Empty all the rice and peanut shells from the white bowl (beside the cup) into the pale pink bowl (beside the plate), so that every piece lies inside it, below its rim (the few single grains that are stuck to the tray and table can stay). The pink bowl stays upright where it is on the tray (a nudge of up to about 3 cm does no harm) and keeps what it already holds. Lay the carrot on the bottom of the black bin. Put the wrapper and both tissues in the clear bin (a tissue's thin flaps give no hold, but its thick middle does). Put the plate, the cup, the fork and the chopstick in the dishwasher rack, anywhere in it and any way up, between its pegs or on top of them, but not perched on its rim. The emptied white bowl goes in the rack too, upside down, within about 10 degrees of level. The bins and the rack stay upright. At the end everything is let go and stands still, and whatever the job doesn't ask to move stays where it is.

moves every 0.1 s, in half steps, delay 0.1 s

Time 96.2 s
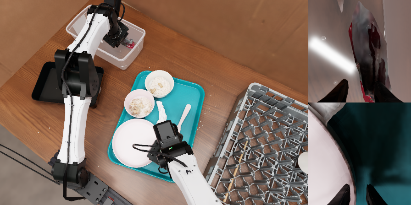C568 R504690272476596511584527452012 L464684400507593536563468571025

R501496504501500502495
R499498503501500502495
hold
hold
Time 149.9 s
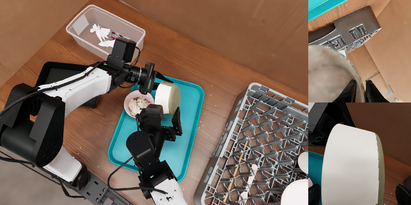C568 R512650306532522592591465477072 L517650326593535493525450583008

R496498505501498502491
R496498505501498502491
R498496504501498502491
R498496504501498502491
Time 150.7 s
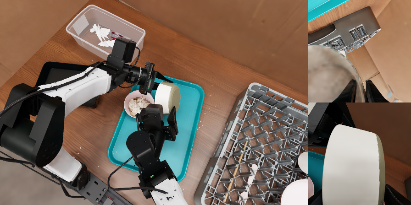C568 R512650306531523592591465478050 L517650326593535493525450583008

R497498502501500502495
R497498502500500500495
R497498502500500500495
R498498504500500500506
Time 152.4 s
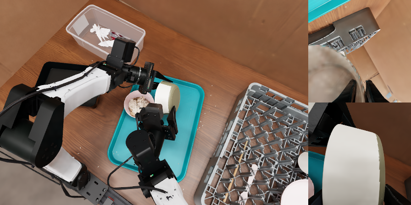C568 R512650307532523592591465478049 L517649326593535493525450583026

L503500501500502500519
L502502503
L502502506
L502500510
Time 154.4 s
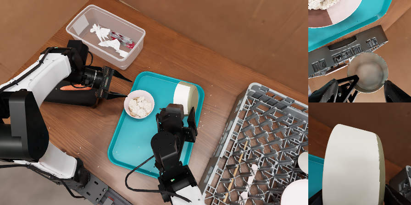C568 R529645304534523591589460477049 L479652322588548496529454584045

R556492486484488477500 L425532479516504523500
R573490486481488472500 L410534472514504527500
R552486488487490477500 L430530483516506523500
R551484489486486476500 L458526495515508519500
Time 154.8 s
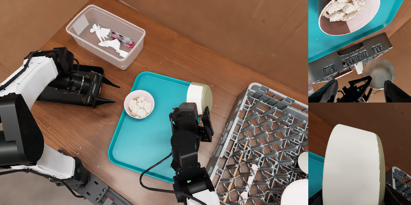C568 R540644303535527590584449483049 L468654318584554498531454583045

R559488486481486472500 L477522499510508515500
R572488484480486470500 L483518500505504511500
R573482483481486469500 L484516501504502509500
R572482482480484468500 L485516503504502509500
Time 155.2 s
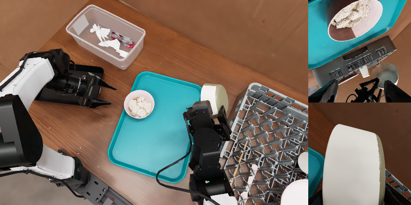C568 R552643302536532588577437491049 L467655317583556498534452581045

R565482482481482469500 L485514503504502509500
R565480477482482466500 L483514504504502509500
R562478474482480466500 L483514504501502509500
R558478472484482467500 L485514506501502509500
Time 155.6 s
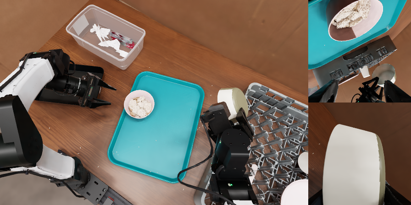C568 R565642298538537585567426502049 L467655317583556498534452581045

R558480467484482467500 L485516506501502509500
R558484460482482466500 L485516506503502508500
R554490455480482468500 L485514506503502508500
R554494451480482468500 L485516506501500509500
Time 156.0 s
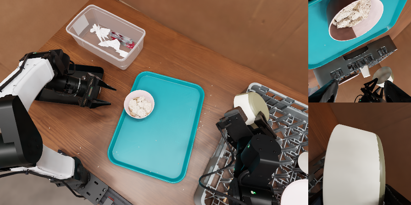C568 R578640293540538583555417512049 L467655317583556498535452580045

R554498448478482469500 L485516506501500509500
R552502449478482469500 L485514506501500509500
R551502450479480466500 L485516506501500509500
R551504448476480465500 L485516506501500509500
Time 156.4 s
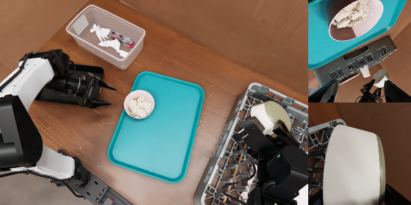C568 R590639285543541581541412523049 L467655317583556498535452580045

R543506453478480469500 L486516505501500509500
R535520459482482474500 L485516506501500509500
R523532467485482479500 L485514506501500509500
R513536474489486484500 L485514506501500509500
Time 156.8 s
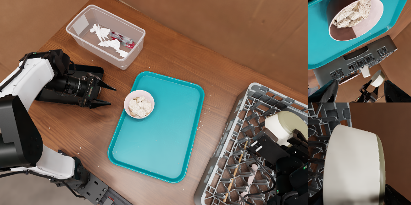C568 R599641278545543579528410533049 L467655317583556498535452580045

R503540483492488488500 L485514506501500509500
R494544492494490495500 L485514506501500509500
R493552493493492500500 L485514506501500509500
R493552493492494503500 L487512506501500509500
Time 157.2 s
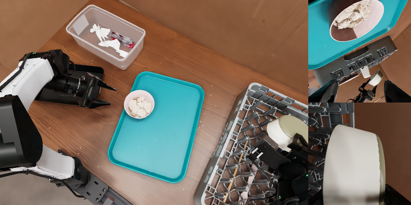C568 R600644277545540580521409535049 L466655317582557498535452581045

R494548492493496505500 L492510506
R494542492495496503500 L496506505
R496540491495496503500 L498504504
R496542491495496503500 L498504504
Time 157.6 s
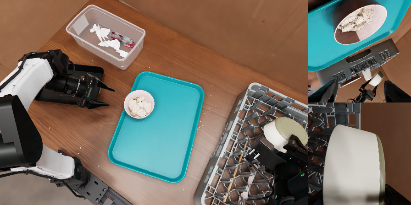C568 R600648277544541580521409535049 L466656317580559498536453581045

R494540492495496503500 L499502506
R493534493495496503500 L499502506
R493528493495496503500 L499502506
R493522493495496503500 L499502506
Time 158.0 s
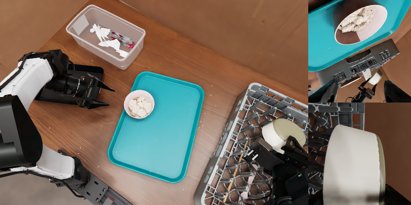C568 R601650277544541580521409536049 L466656317580559498537453581045

R493522493495496503500 L499502506
R493522493495496503500 L499502506
R494522492495498503500 L499502503
R494522492495498503500
R494522492495498503500
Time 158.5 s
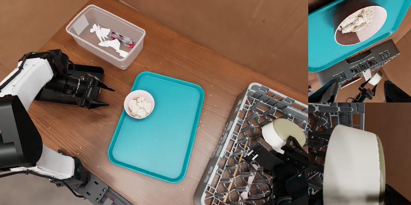C568 R601650277544541580521409536049 L465656317580560498537453580045

R494522492495498503500
R494522492
R495520493
R497514495
R496508498
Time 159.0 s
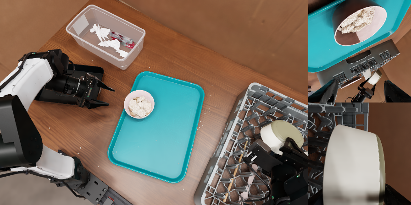C568 R600652276544543579521410537049 L465656317580560498537453580045

R497504499
R497504499
R497504499
R497504499
hold
R497504499
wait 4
R502516499
R502532499498500501500
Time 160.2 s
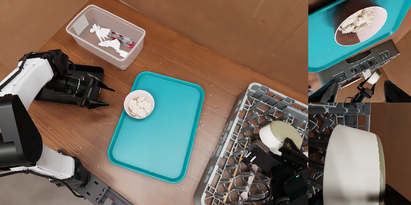C568 R600653276543543579521410537049 L465657317580560498537453580045

R502546496
R502548496497500502500
R503542498495500503500
R504536499
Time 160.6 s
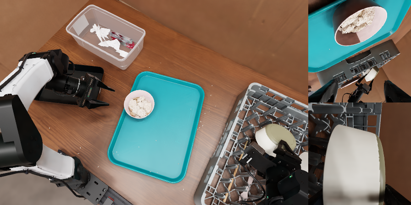C568 R600661275542546578523411540049 L465657317580560498537453580045

R506522501
R505518504492500503500
R505516507489500505500
R508508512489500505500
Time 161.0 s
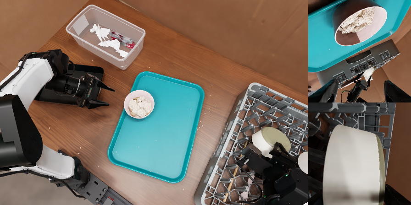C568 R599667274540551576525414544049 L465657317580560498537453580045

R513504518491500504500
R514506517489502505500
R513510515487502506500
R511508512491502504500
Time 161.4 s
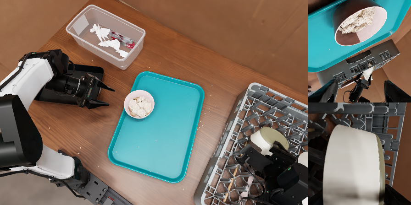C568 R600668276538557573528418550049 L465657317580560498537453580045

R508504509494502502500
R506502505
R506502505
R506502505
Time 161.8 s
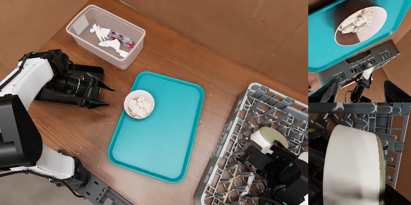C568 R601668276537559572529419551049 L465657317580560498537453580045

R506502505
R506502505
R506502505
R505500504
hold
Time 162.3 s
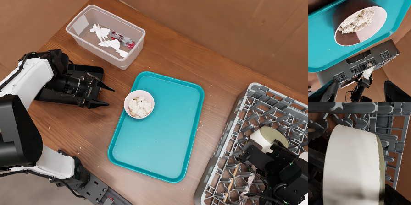C568 R601669277537559571529420552049 L465657317580560498537453580045

hold
hold
R502502503486502507514
R502506503471502515510
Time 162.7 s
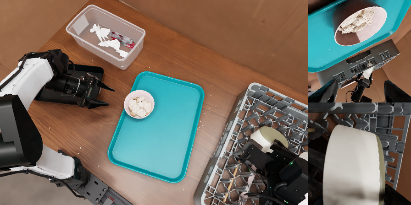C568 R601669277536562570531422554054 L465657317580560498537453580045

R503510501463502521514
R500516500462502519508
R498514501462500519515
R498514501462500519511
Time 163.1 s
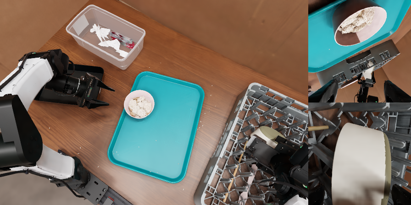C568 R602670277527581553541441570073 L465657317580560498537453580045

R496510501460500520508
R494508499460498520500
R488504489469498514500
R482504478478498510500
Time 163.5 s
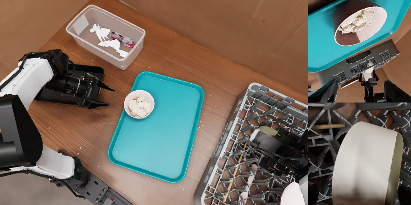C568 R601671276515593532547464580081 L465657317580560498537453580045

R477508470485498506500
R473512465491498504500
R471516462492498503500
R473516461491498504500
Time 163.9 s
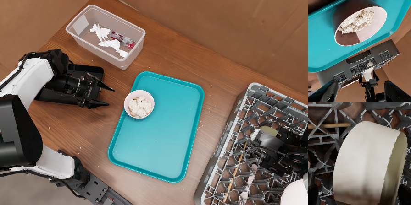C568 R601670274515594530548466581081 L465657317580560498537453580045

R472518459491498504500
R471518462491498504500
R470518457491498504500
R472518459491498504500
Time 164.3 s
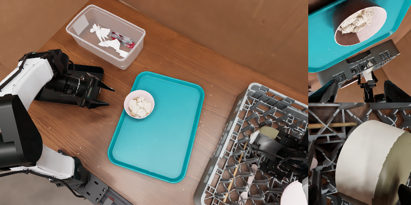C568 R599670272515594530548467581081 L465657317580560498537453580045

R472518459491498504500
R474514467495498503500
R485502481
R486498487
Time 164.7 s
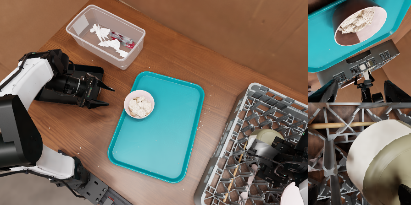C568 R597672267513596525548472583081 L465657317580560498537453580045

R488498489
R488498489
R488500489
R488498489
R490498492
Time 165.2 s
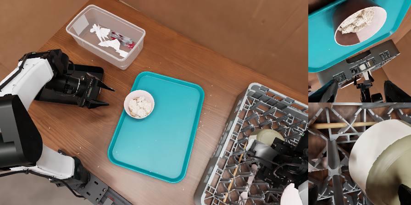C568 R596672266513596526548471583081 L465657317580560498537453580045

R491498494
R491498494
R491498494
R493498497
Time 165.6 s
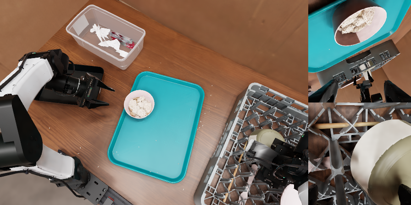C568 R596672266513596525548471583081 L465657317580560498537453580045

R496498501
hold
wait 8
R488456486
R477412470
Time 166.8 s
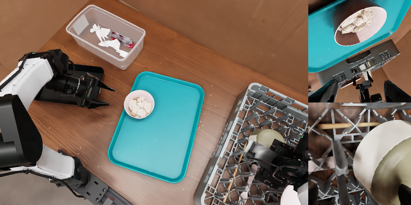C568 R595672264512596524548473583081 L465657317580560498537453580045

R470378457505498497508
R475362464512500492508
R472366459513500491500
R466378451514500493500
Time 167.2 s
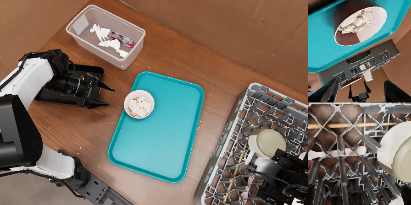C568 R586655252510597520548478585088 L465657317580560498537453580045

R481414472513500494500
R500446500513500494500
R511474516508502494500
R512482514505502497500
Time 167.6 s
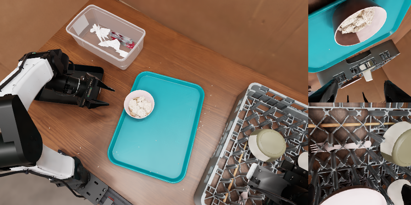C568 R582646246511597523548474584088 L465657317580560498537453580045

R512482514505502497500
R512484514505502497500
R512482514505502497500
R512482514505502497500
R512482514505502497500
R512482514505502497500
R512482514505502497500
R511486512
R507494507
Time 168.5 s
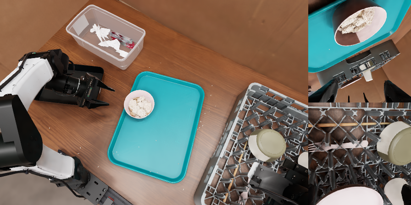C568 R583644248512596526547471584088 L465657317580560498537453580045

R505500504
R504504502
R504502502
R504502502
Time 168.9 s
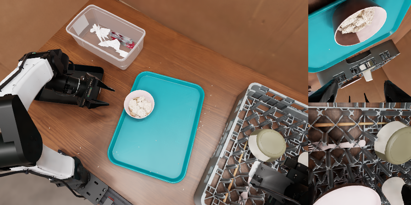C568 R583644248512596526547471583088 L465657317580560498537453580045

R504502502
R503502501
R503502501
hold
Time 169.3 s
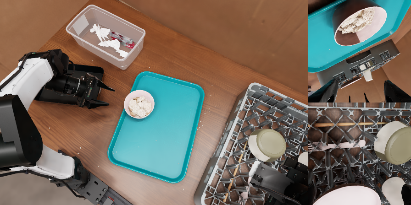C568 R583644248512596526547471583088 L465657317580560498537453580045

hold
hold
hold
hold
